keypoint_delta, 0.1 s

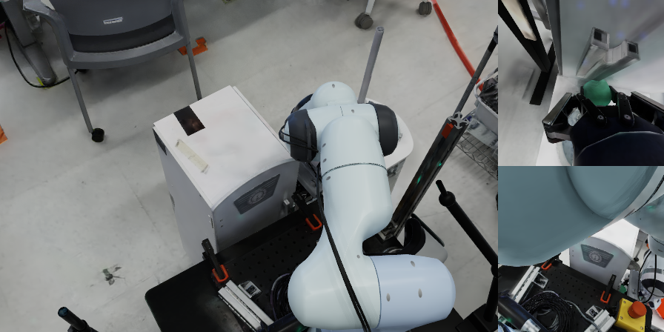R 99 1412 801, -55 81 -21, -65 -27 71, 58. Camera 1068, 0 84 55, 100 0 0

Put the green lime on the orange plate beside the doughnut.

R498506504489497516512505492
